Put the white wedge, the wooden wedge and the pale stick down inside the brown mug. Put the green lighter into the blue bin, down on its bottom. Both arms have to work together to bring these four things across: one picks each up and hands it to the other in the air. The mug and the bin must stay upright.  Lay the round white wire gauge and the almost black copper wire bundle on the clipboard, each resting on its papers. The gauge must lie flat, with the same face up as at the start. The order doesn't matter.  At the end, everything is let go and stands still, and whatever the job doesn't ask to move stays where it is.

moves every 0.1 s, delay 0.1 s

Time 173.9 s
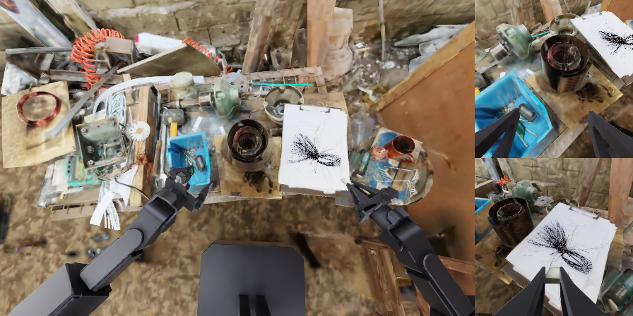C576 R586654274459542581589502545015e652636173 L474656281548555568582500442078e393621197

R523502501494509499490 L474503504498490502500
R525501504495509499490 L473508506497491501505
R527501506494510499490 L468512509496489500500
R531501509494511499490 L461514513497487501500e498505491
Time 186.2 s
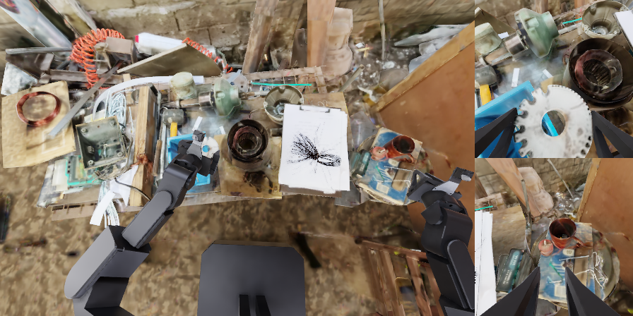C576 R642658283525557578595500469027e652636173 L478663305530567567591500459081e412635215

L543507485499510500490
L533506489500508500490
L530506490499508501490
L532505489499508501490
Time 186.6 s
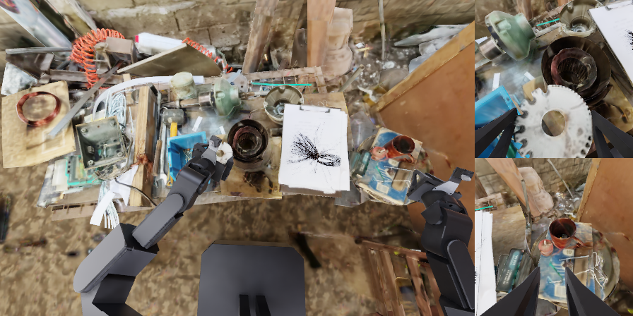C576 R642658283525557578595500469027e652636173 L490664301538568563586500449081e416637217

L540503488500510501490e518510509
L533500491501508500490
L531502492500506499490
L533506490500508500490
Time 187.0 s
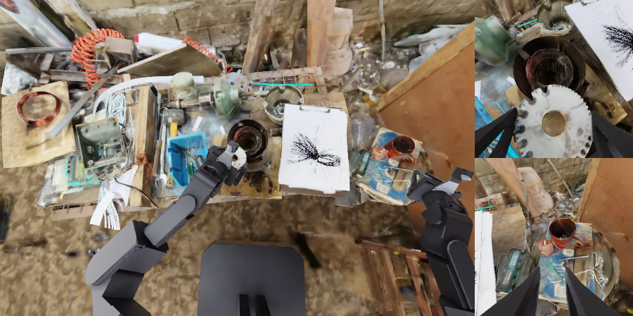C576 R642658283525557578595500469027e652636173 L501665297543568559581500441081e421639220

L538507489500510500490
L545509490500509501490
L542509494501507501490
L540510494501507501490
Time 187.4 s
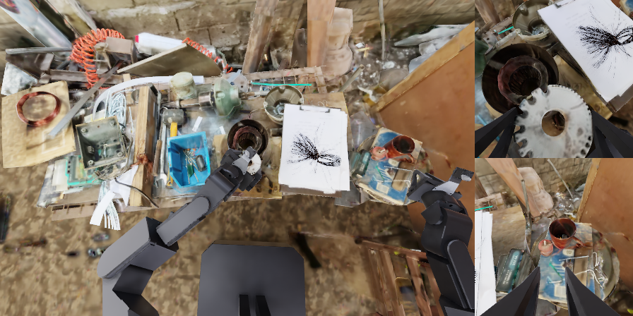C576 R642658283525557578595500469027e652636173 L515666293550568554573501432081e427641223

L537513495501506502490
L538514496501505502490
L540514497502505502490e531512509
L540516496502505502490e532512507
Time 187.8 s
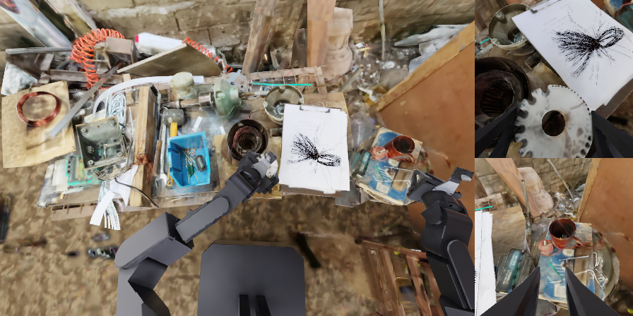C576 R642658283525557578595500469027e652636173 L529669292553567553568504427081e436643228

L539519496501504501490
L536522496501505503490
L523518496499503502490
L524517496500503502490
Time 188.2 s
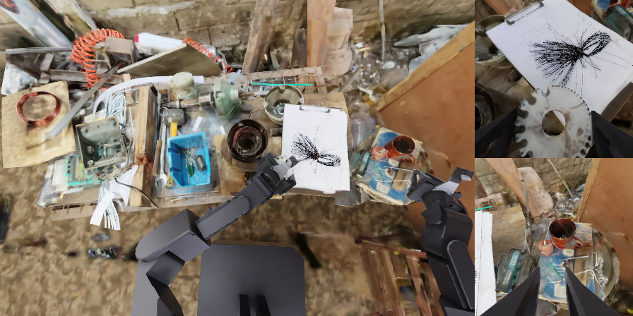C576 R642658283525557578595500469027e652636173 L543673291555566551563507423081e447646230

L531517497501504502490
L539521495501505503490
L529512496501504502490
L523513499501503502490
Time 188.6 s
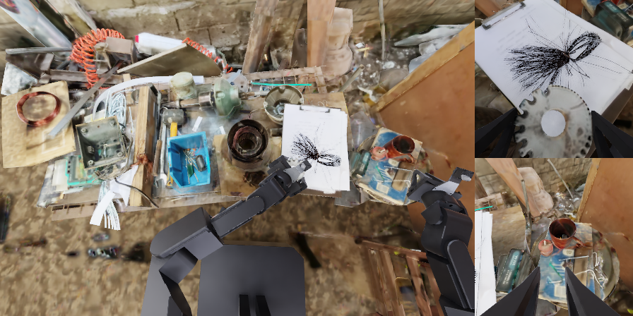C576 R642658283525557578595500469027e652636173 L554678289557565549559509420081e455648232

L524515501502503502490
L525520499501503503490
L523513495501503502490
L511514498
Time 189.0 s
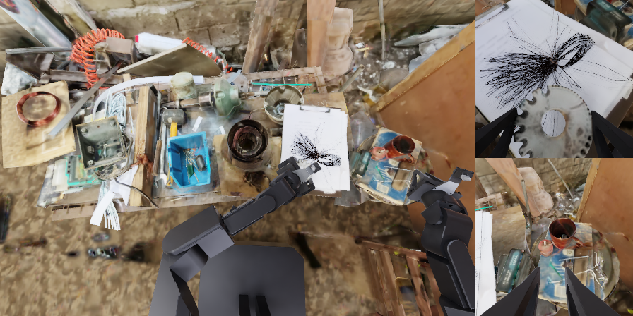C576 R642658283525557578595500469027e652636173 L562683289559565548556511418081e462648233

L505517501
L503520499
L506518496e509508495
L506515495
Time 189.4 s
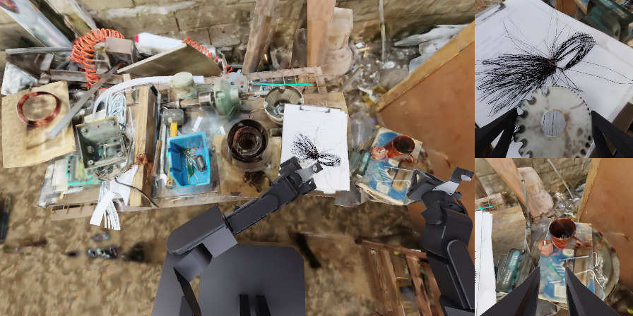C576 R642658283525557578595500469027e652636173 L563686291558565550556513418081e465648233

L505516494
L502514496
L503513497
L503515496
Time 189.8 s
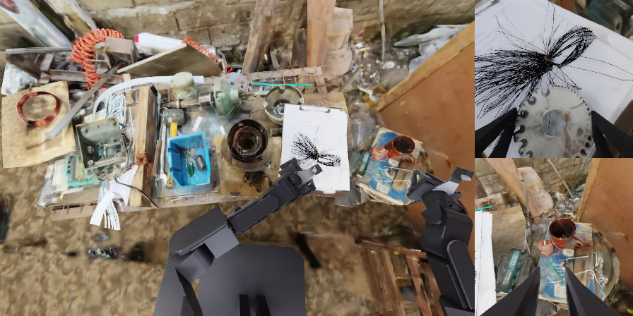C576 R642658283525557578595500469027e652636173 L563689290558565549555513418081e466649232

L504513495
L504510495
L505507495
L505506494
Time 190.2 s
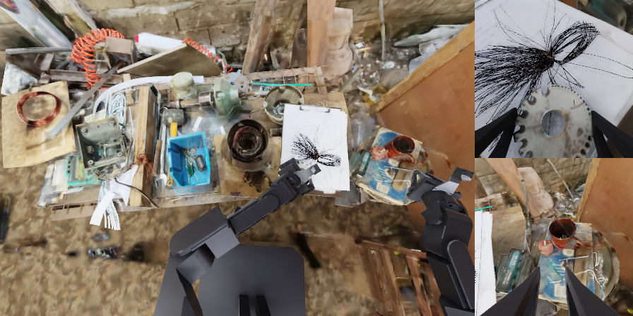C576 R642658283525557578595500469027e652636173 L563691291558565549556513418081e466650232

L504506495
L504507495
L503505496
L501503498
L501502499
